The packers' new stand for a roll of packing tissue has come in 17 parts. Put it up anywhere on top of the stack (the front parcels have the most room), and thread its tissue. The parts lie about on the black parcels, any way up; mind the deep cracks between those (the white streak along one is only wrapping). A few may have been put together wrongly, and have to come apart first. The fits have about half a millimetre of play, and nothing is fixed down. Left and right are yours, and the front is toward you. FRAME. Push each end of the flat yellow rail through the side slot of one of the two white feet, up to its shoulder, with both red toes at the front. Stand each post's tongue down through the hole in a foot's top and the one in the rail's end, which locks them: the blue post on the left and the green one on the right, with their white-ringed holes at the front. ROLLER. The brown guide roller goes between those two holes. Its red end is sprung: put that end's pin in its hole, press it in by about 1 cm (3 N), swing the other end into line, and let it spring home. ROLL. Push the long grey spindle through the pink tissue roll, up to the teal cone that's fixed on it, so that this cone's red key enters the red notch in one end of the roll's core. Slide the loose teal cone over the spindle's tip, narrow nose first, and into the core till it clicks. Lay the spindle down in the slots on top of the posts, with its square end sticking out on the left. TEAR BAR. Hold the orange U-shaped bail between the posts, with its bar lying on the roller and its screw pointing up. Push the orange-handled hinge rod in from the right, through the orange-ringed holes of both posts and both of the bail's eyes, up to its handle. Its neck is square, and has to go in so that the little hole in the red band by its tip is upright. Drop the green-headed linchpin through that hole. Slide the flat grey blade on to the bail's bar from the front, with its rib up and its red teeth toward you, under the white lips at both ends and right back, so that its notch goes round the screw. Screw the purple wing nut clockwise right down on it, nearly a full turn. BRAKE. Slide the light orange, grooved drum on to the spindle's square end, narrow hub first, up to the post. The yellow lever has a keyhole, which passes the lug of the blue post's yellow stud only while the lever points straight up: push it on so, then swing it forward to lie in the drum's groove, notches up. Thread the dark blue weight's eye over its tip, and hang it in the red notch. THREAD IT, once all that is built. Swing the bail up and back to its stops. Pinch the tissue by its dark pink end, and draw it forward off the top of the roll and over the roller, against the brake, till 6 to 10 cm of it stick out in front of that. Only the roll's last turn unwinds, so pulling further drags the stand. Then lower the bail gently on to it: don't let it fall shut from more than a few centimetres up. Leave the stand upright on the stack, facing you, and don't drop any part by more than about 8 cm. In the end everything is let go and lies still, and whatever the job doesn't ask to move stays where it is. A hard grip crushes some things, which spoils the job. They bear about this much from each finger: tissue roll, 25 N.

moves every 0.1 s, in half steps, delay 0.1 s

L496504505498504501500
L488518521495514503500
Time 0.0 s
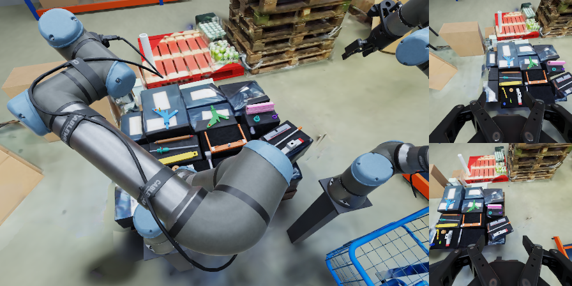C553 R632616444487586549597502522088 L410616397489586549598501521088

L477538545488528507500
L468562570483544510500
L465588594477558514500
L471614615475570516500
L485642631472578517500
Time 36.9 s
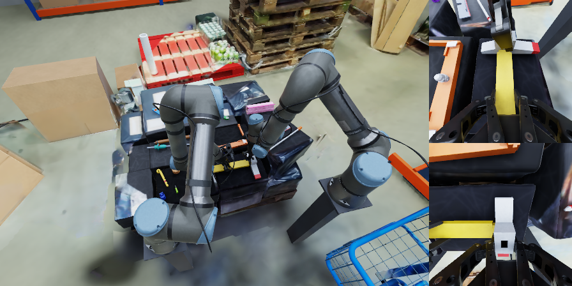C553 R555782425505596472598501520038 L519783421548587510523499403045

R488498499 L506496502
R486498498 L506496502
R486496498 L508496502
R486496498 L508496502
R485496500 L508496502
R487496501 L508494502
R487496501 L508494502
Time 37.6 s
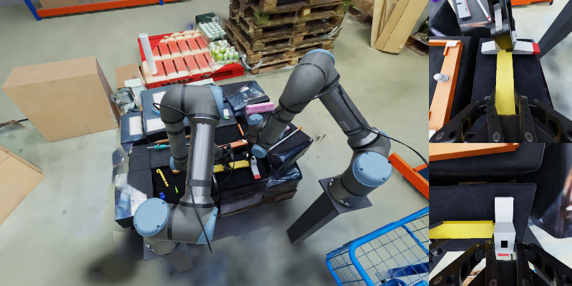C553 R555782424505596471598500520038 L519783421548587510523499403045

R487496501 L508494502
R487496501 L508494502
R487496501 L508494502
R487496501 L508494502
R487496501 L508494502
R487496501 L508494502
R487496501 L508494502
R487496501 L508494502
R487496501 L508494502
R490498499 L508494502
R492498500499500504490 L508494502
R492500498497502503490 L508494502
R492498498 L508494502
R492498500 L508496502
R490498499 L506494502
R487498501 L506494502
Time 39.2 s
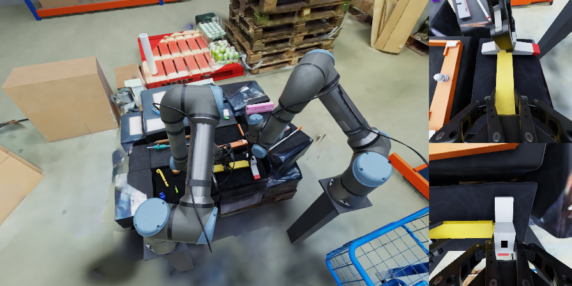C553 R555782424505595470598501519038 L519783421548587510523499403045

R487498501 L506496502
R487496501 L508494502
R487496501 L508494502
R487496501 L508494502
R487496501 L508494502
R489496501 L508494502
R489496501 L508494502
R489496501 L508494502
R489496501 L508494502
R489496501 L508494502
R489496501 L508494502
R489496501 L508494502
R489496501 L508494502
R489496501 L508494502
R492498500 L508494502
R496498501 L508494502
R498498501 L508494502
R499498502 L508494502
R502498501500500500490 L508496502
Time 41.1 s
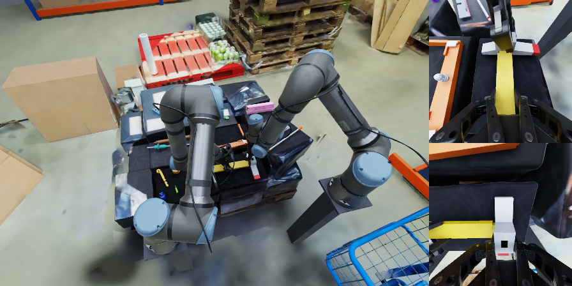C553 R554782424504595470598501519038 L519783421548587510523499403045

R504500501 L506496502
R504500501 L506496502
R504500501 L506496502
R504500501500500500514 L504496501
R504500501500500500508 L504496501
R502500501501500498508 L504496501
L502498501
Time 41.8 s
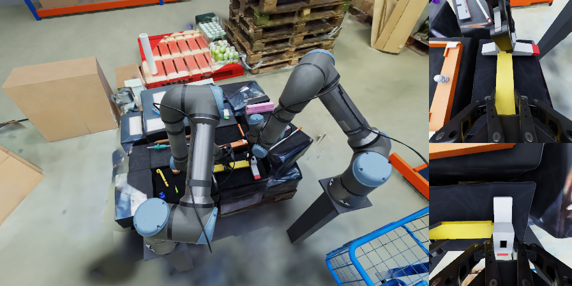C553 R556782424505595470598501519044 L520783421548587510522499403045

R496498501 L502498501
R498494501 L502498501
L502498501
hold
hold
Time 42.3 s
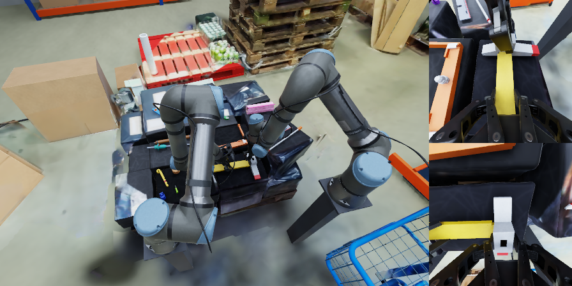C553 R556782424505595470598501519046 L520783421548587511522499402045

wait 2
R500492500
R500484500
R500486500500500500460
R500494500500500500460
R500500500500500500460
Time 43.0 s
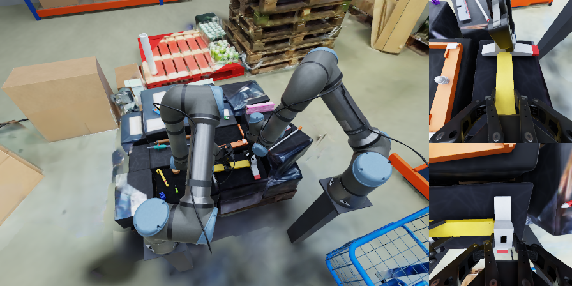C553 R556780424505595470598501519042 L520783421548587510522499402045

R500500500500500500462
R500500500500500500462
R500500500500500500462
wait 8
R498498499
R494496500498500499490
R494496500
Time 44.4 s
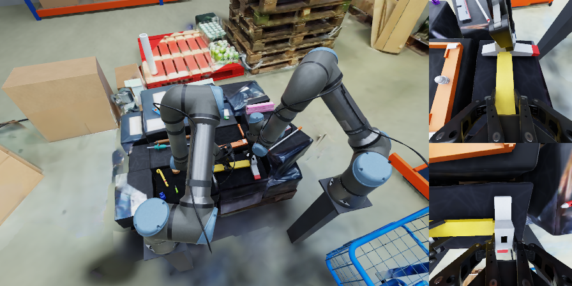C553 R556780424505595470598501519038 L520783421548587510522499402045

R492498500
R492498500
R492498500
R494498500
R496500501
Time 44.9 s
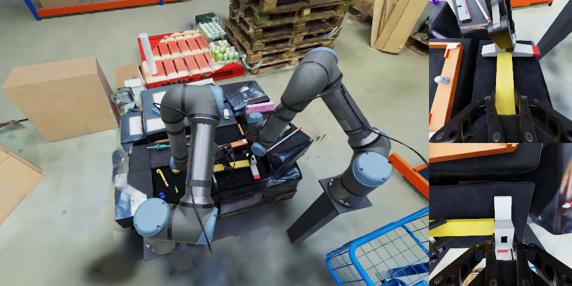C553 R555779424505595469598500519038 L520783421548587510522499402045

R496500501
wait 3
L500502500
R502504501 L500504500
R502506501 L502506501
R504506501 L502508501
R504506501 L502508501
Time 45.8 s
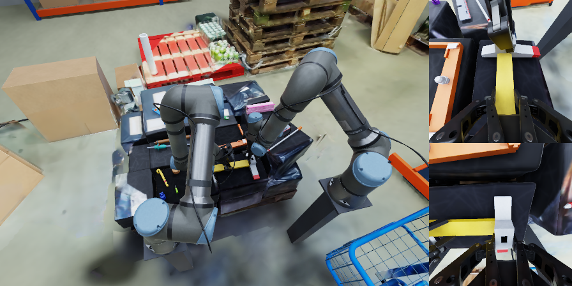C553 R554780424505595470598501519038 L520783422548587511522500402045

R504506501 L502506501
R504506501 L502504499
R504504501
R504504499
R504504499
R504504499
R506504500
R506504500
R506504500
R506504500
R506504500
R506504500
R506504500
R506504500
R506504500501500498514 L502500499501502498515
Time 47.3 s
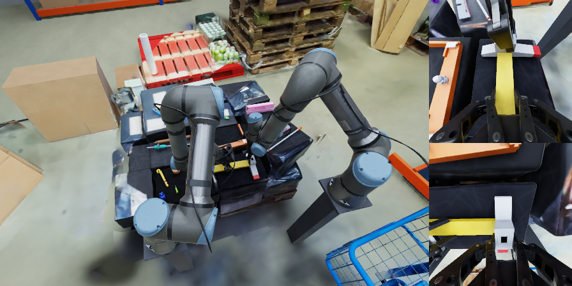C553 R554780424505595469598501519038 L520784422548587511522499403045

R506504500501500498514 L502500499501502498515
R506504500501500498514 L502500499501502498515
R504502499501500498509 L501504498498500499511
R504502499
hold
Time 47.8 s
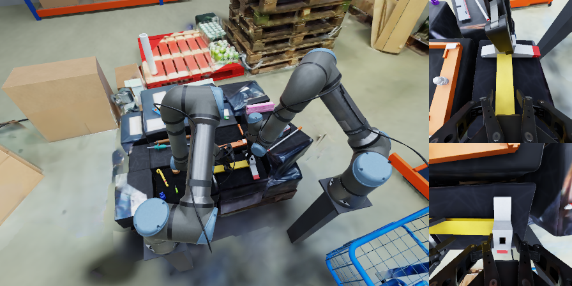C553 R554780425505595470598500518052 L521784422549587510521499402060

hold
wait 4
R497490503 L492490500
R494478507499500502500 L488482499
R491474508 L487478501
R491472510 L489478501
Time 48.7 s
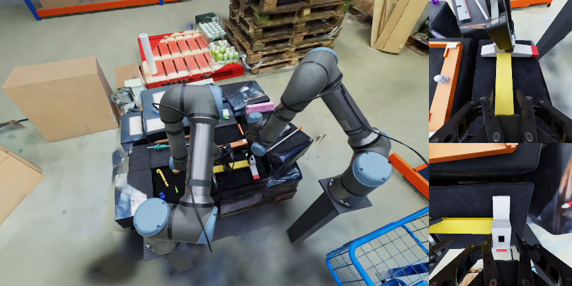C553 R555779425506595470598500519052 L519782421549587510521499402060

R493470510 L485474500
R494464513 L484470499
R494470513 L485472500
R494470513 L488474499
R494470513 L486472498
